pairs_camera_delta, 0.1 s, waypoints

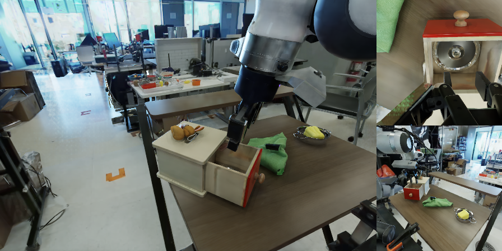R 109 35 414, -13 82 55, -54 41 -74, 38. Camera 353, -3 -89 -45

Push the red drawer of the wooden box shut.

position x=+70 y=+21 z=-46 rotation rx=+0.9 ry=-2.0 rz=+2.8 grip=+11
